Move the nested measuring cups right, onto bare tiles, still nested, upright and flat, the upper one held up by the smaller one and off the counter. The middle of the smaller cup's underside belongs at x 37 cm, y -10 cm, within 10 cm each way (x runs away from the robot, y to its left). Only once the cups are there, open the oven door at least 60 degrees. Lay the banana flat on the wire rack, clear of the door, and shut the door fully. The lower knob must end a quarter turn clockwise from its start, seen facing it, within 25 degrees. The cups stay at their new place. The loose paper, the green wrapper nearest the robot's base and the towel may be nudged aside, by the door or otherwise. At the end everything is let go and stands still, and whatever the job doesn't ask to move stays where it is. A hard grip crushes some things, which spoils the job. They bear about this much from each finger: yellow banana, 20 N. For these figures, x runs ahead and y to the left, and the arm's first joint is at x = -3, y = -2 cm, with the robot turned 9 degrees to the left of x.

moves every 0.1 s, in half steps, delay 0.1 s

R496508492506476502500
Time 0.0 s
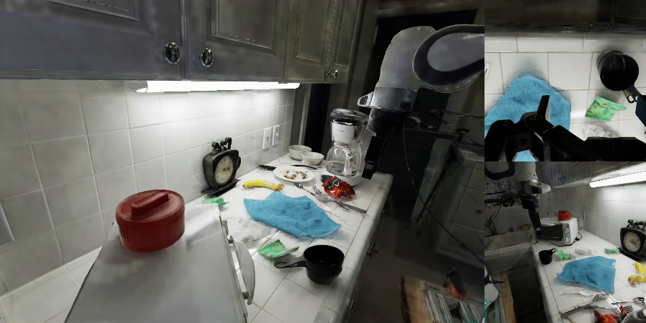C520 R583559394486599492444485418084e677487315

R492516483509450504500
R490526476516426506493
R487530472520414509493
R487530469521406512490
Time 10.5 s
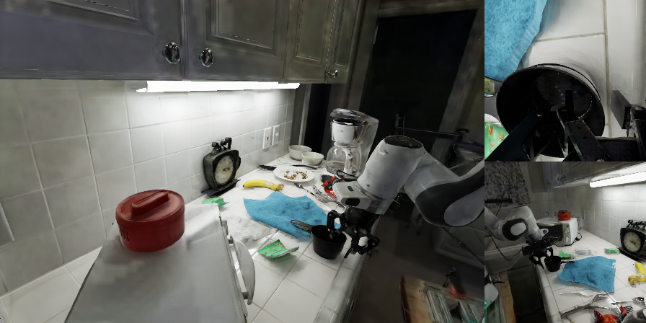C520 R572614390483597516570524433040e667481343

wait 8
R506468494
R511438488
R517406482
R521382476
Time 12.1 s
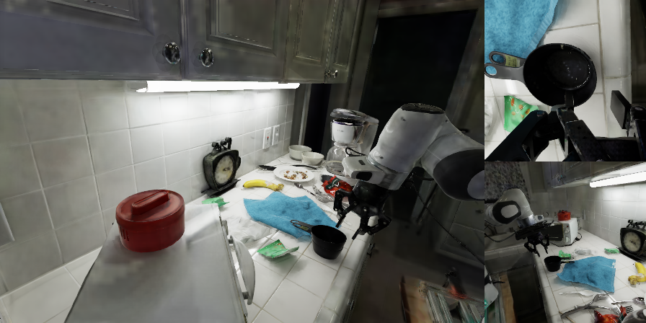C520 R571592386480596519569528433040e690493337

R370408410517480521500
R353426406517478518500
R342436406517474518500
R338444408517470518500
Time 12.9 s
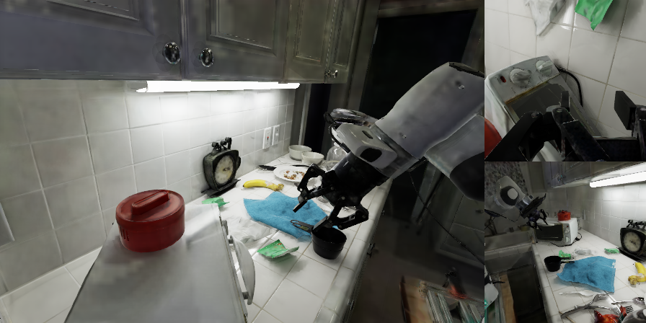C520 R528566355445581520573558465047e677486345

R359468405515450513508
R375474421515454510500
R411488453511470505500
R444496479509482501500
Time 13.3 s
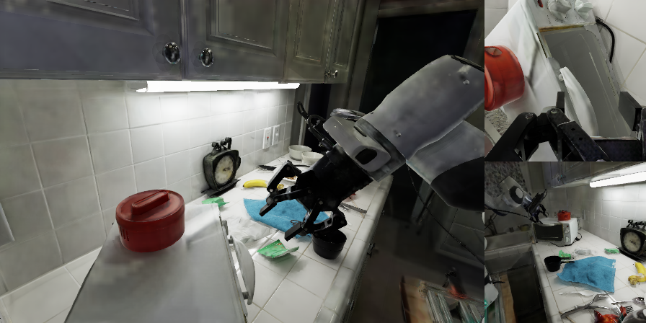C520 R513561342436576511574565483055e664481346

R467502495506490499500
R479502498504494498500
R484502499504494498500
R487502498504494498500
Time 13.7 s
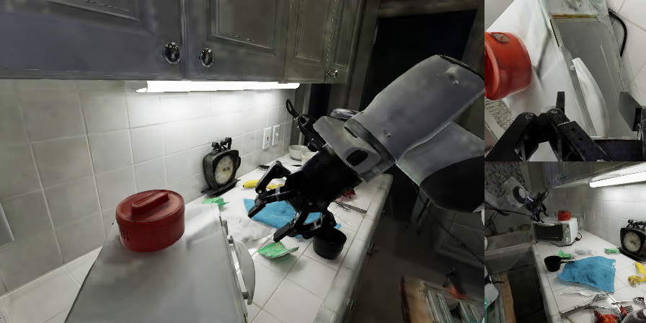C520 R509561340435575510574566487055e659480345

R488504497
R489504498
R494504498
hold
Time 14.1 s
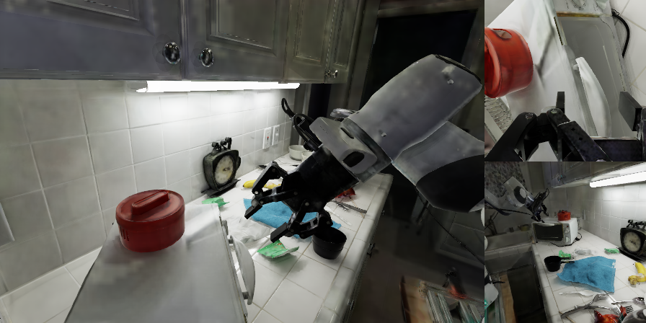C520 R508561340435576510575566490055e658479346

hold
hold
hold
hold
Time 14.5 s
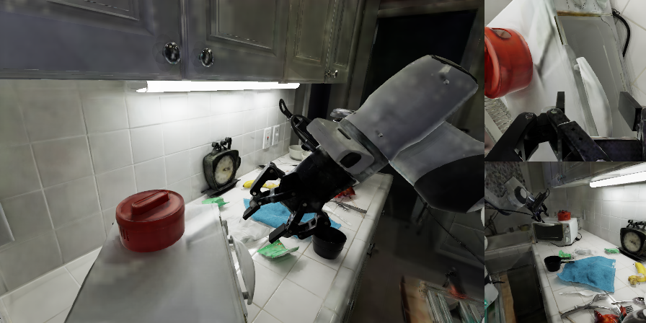C520 R507561340435576510575565490055e657479346

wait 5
R502516479499486502500
R499534458499470502500
R500554440499456502500
R499566430500450500500
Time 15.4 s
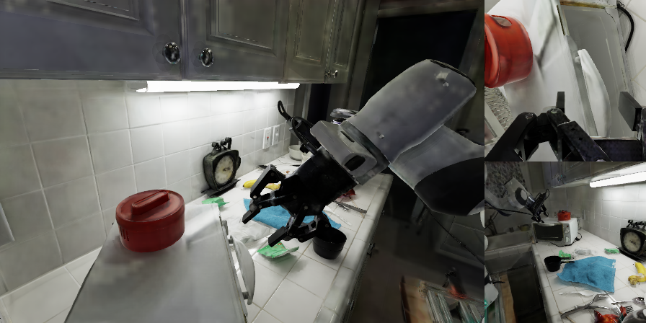C520 R507563337434575504575566496055e655479347

R494572438500456500500
R487574448502464501500
R486566467502478501500
R488560482503490499500
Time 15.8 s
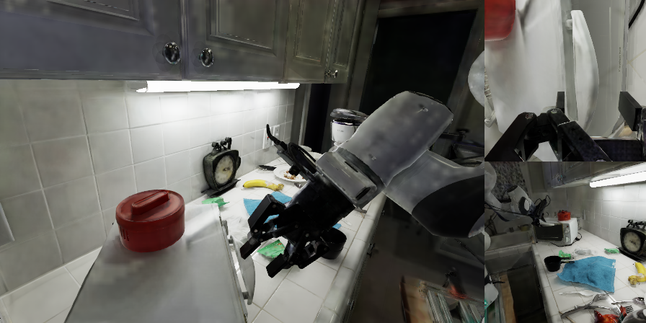C520 R506572328434574489573567512055e648479352

R491542492
R496526495
R508512498
R522508503
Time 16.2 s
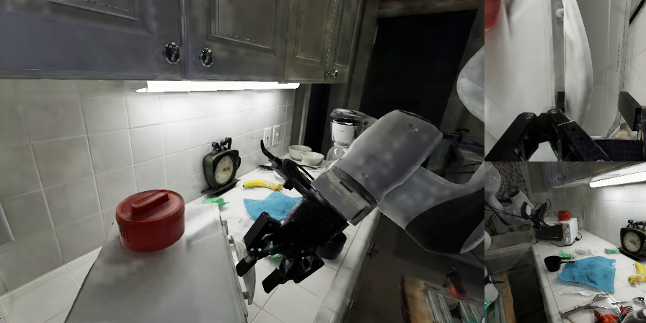C520 R505578327434574487573567515055e642478350

R534508506
R545510508
R553510511
R558512510
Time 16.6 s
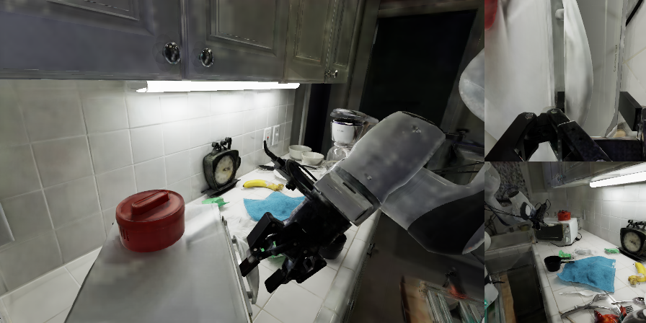C520 R507578328434574488573567515055e644478350

R557512509
R556510506
R552500506498500499507
R548492503498500499507
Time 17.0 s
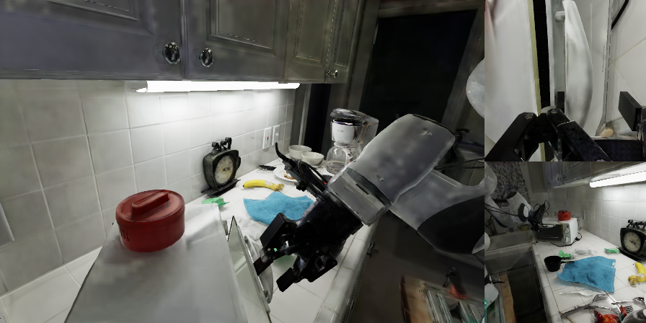C520 R512579329434574487573567515056e648479351

R531484501500500500515
R514478500503500499509
R491486496504500498511
R471494493e474498502
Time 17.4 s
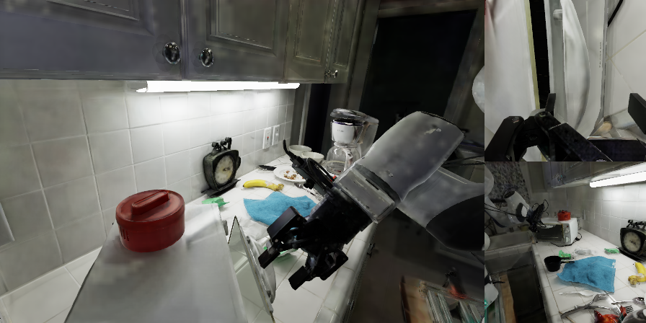C520 R514577329434573486572568513072e652480353

R463510490
R458528491
R469538496
R479540498
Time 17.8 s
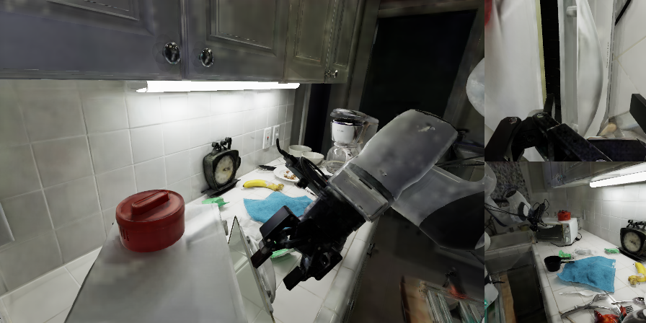C520 R511577328434574486572567515075e649479353

R499528502501502498493
R513512506501502498493
R537518513501502491485
R558530517503502485491
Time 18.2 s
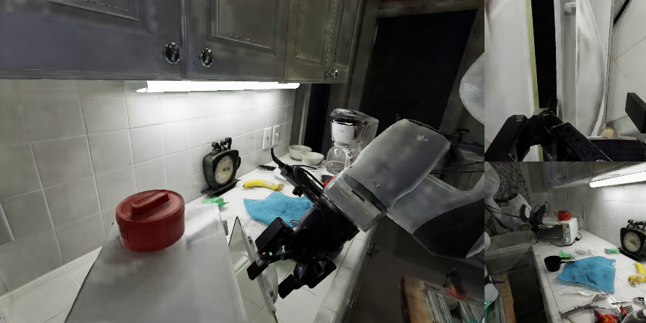C520 R510581328435575487573567516067e644479350

R577548518503502478486
R586558515504502476494
R580566510505500479500
R573574510504498483505
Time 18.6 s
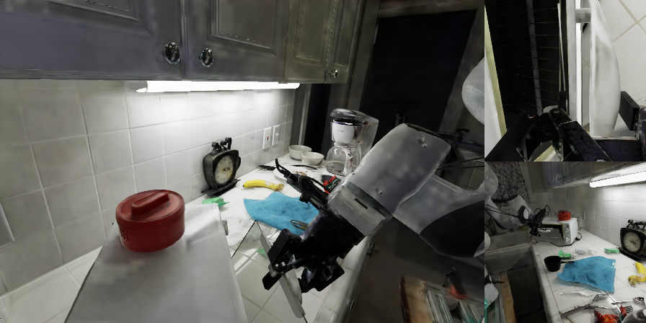C520 R518588330442581489579559515052e647479353

R563578514503498485510
R553574514503500488509
R537554513503500492500
R520548509503500495509
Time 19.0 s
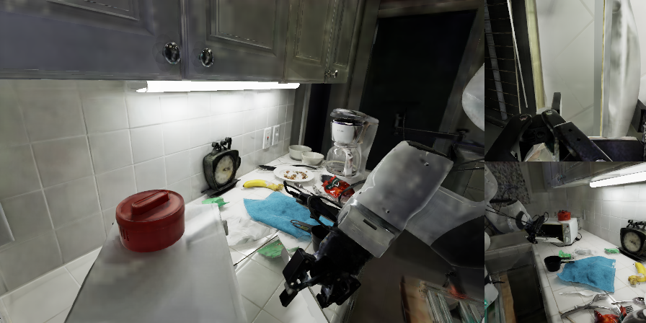C520 R527599331449585489584552516063e647479352

R509544508504500498509
R503542507504500498508
R501540506
R498530503
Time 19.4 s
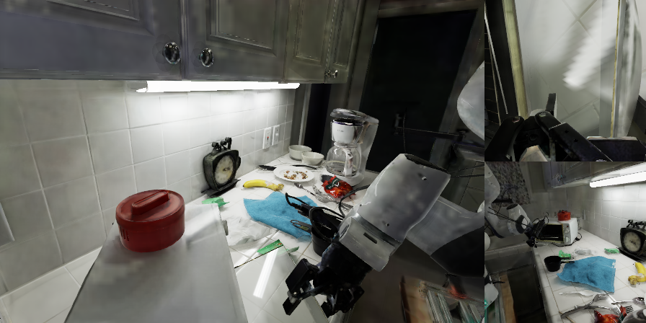C520 R530606332451587490585550517072e641478349

R495524504
R493520503501502498500e461500486
R493518503e465500488
R492516502
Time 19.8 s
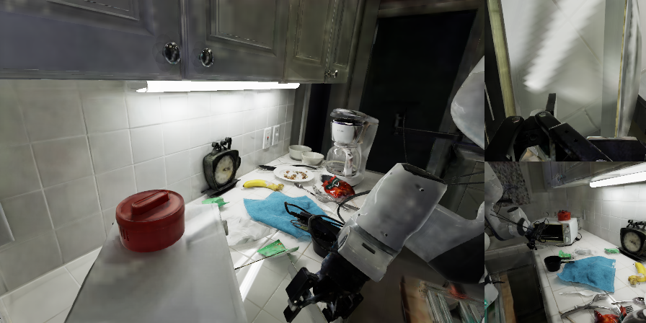C520 R531610332452587490586549518072e636478346

R490512501500502500505
R488510499500502500505
R488506499
R491504499
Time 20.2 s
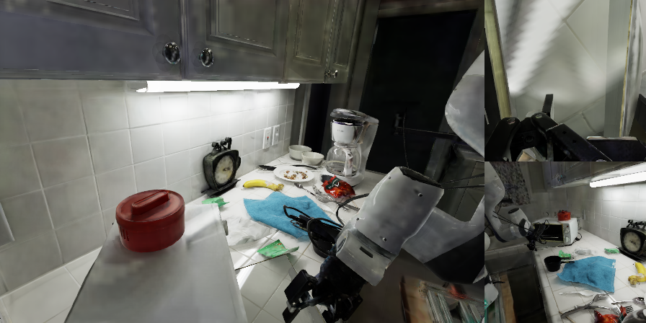C520 R530612333453587490586548518077e633478345

R494502498
R494502498
R494502498
R494502498
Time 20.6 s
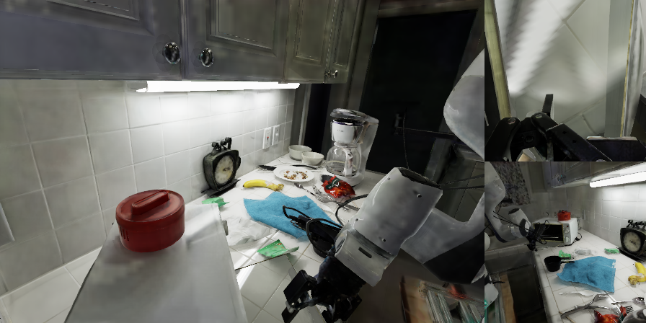C520 R530612333453588491586548517077e632478345

R494500498
R494500498
R496498499
R496496499
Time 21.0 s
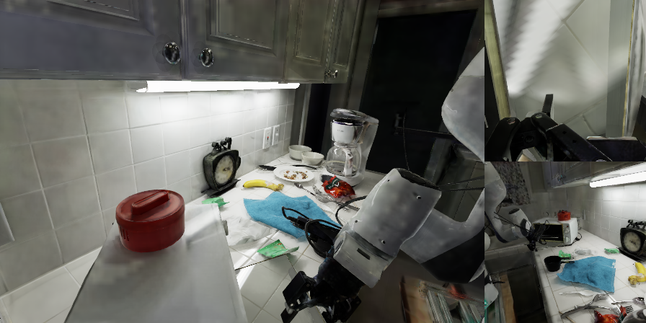C520 R530613332453588491586548517077e632478345

R497496501
R497496501
R497496501
R513466502
R530436506
R537404527498512499500
R541378547496522499500
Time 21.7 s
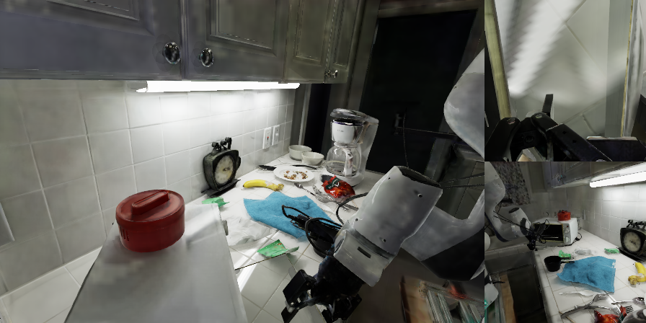C520 R530610333454588492587547517077e636478347

R516392576488542499500
R495418598484558499500
R481458610484570494500
R471488615486574488500
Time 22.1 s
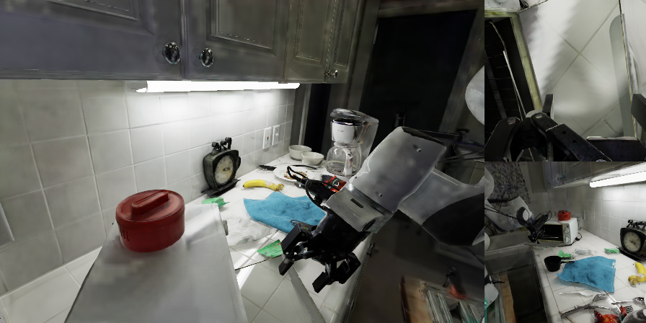C520 R528594345451587499587549496077e656481356

R462502617487576484500e440480467
R456506620488576482500
R455510624490578483500
R457512628488578485500
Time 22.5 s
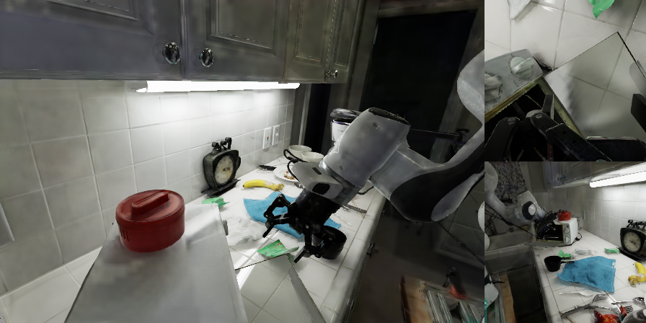C520 R519589366455589510577544454077e649480353

R466514634487576487500
R474516639487576487500
R488518646485574490500
R498518650484574492500
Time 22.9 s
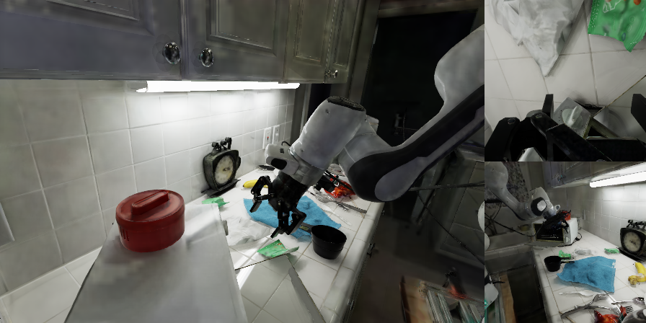C520 R513588384462590519557539428077e639478349

R515522657483572496495
R528524663484572499495
R546528665484568502493
R557532666483564503500
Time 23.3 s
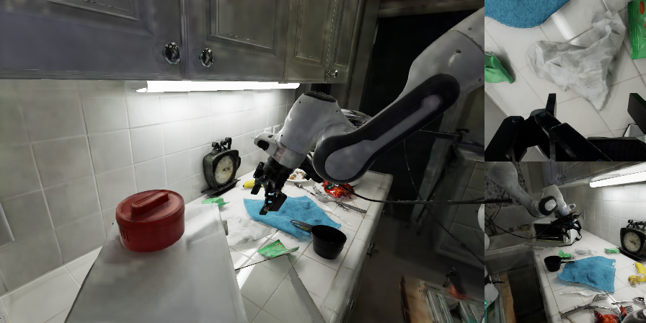C520 R513587409467591524525533409071e627479346

R565534669486560507495
R570536672487556508500
R572538673487554508495
R569540669487554508500
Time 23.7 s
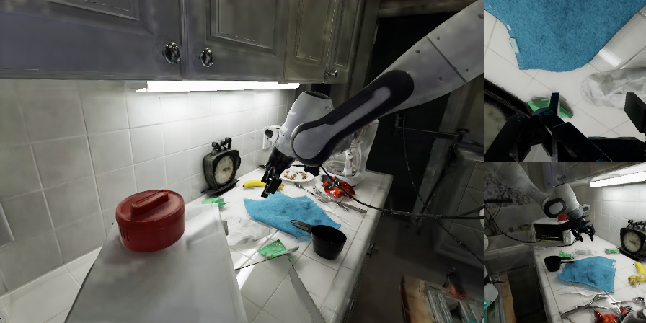C520 R521588435468591528491526404066e617481344

R561542664484544509495
R553548658483536510500
R537552650484512513500
R523554645484492516500
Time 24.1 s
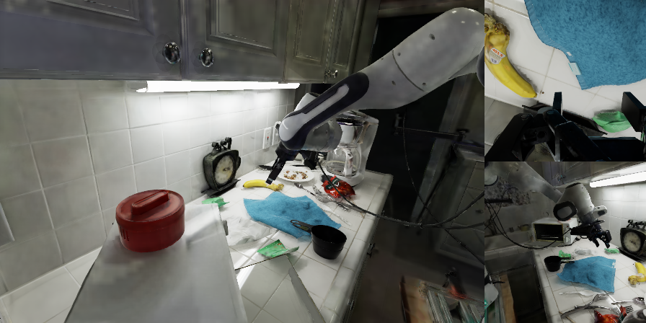C520 R529589461468589533466521408061e605487349

R507556630486470517500
R497552619489456519500
R486548599491450520500
R479544585494446520500
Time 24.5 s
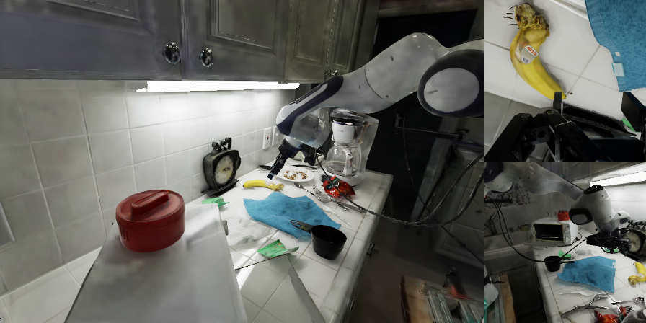C520 R531594481458587525475515404061e600496363

R474540574495446521500
R471538568495444521500
R473536566498444521500
R476534568498446521500
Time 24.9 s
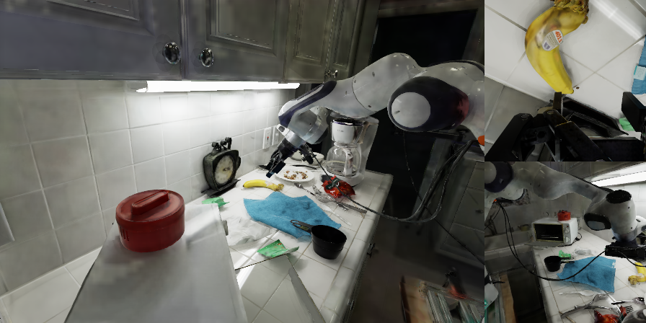C520 R529597492447584511500513401061e599505378

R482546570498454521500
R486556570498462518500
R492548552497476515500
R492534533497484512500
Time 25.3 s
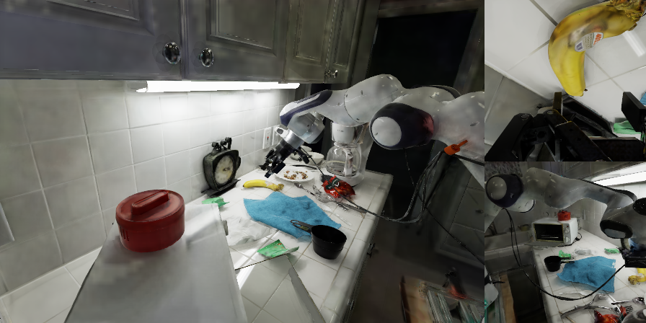C520 R527603502442581500521514403061e600519390

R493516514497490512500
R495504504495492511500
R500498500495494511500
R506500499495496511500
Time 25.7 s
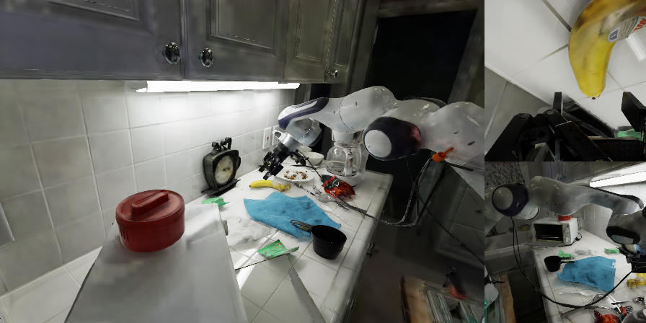C520 R525605504441581499523515404061e600525394

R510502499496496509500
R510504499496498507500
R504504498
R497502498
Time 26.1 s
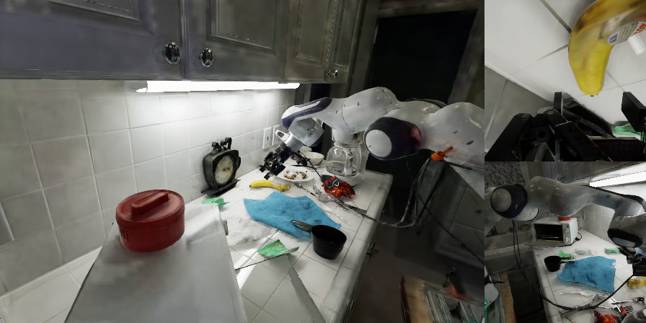C520 R526605505438578496524514404061e602525396

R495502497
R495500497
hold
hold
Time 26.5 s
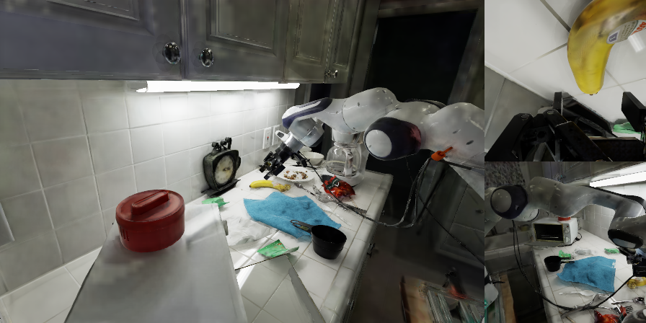C520 R526605504437578495524514404061e602526396

hold
R515510510
R528518519501504498500
R533536522
R532552524
R523562520
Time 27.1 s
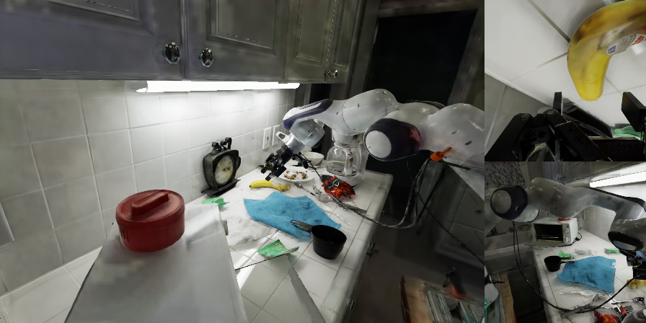C520 R528608505437578495524513404061e603527397

R512564515
R503552514
R497536512
R497516512
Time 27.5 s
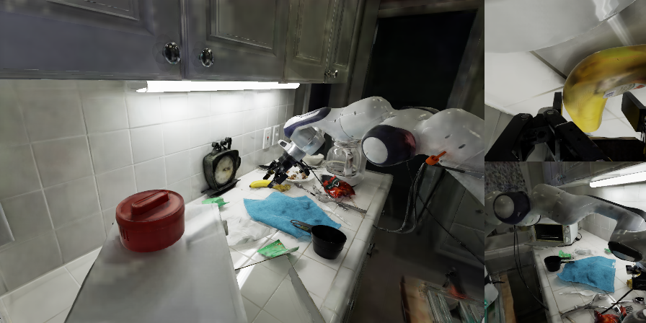C520 R531617506438579495524512404061e603530399

R498504513
R499500512503502502489
R501500510503502502489
R501500510503502502491
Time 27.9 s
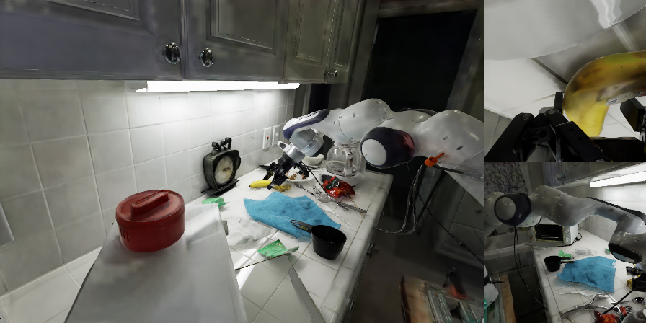C520 R530618506438578495524513404054e602532399

R502504508
R503504507
R503504507
R502504504
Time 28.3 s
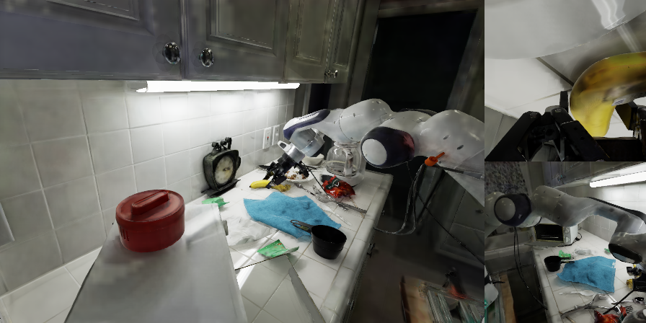C520 R530618507437578496523513404049e603532399

R502504504
R502504501
R502504501
R503504499501500498493
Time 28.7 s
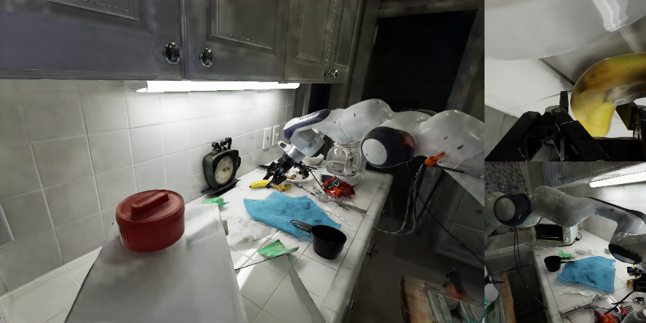C520 R530618507437578497523514404049e603532399

R503504499499500497493
R503504499499500497494
R501506498
R501506498
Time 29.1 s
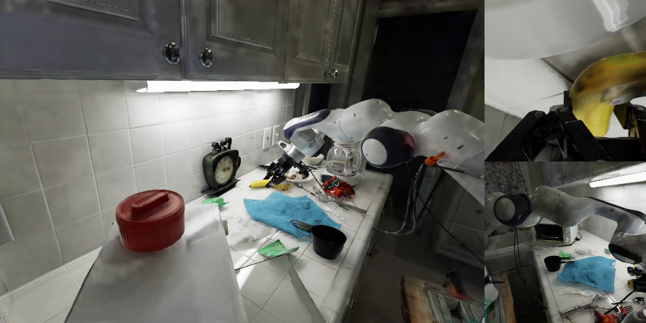C520 R530618508437578497523514404043e603532399

R501506498
R501504498
R501504498
R501504498
R501504498
R501496498
R501488498
R501466498
R502444497
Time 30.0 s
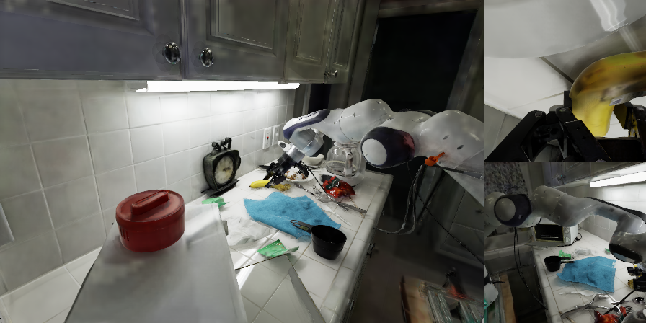C520 R530618508438579497523514404043e603532399

R501446498
R501446496
R498450492
R498454489
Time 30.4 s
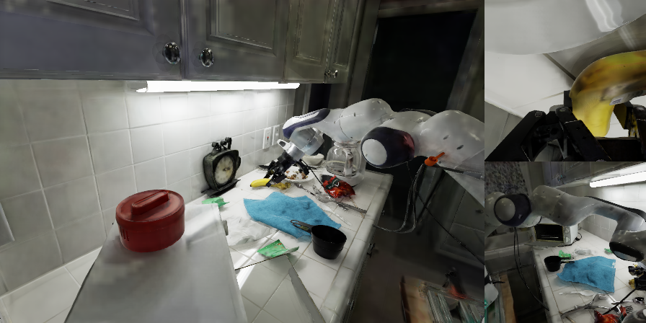C520 R531617509439579498523515404043e603532399

R498456489
R498456489
R498460489
R499470490
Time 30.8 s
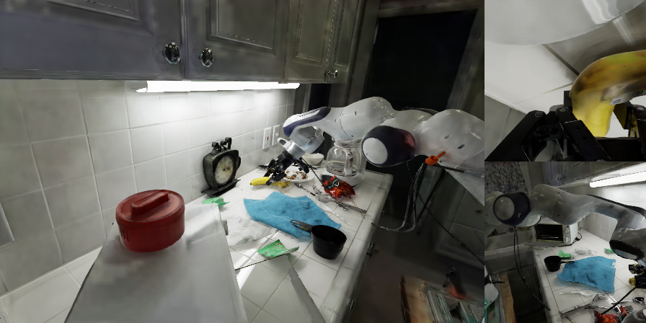C520 R530613508439579497523514404043e603530399

R501486491
R503500492
R502508494
R502508497
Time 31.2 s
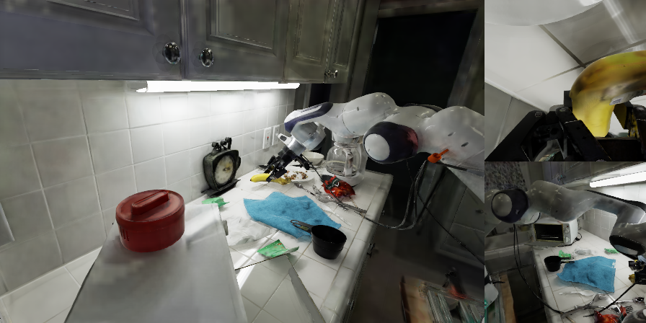C520 R530611507438579496523513404043e603528398

R500504500
hold
R497496505
R497496505
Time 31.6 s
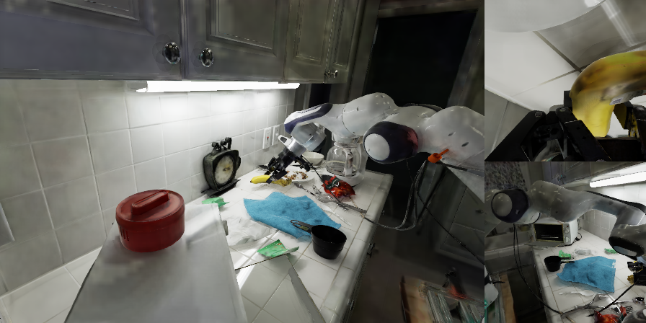C520 R531611507438579496523513403043e603528398

R498498503
R498500503
R498500503
R498502503
R498502503
R499502504
R497478486
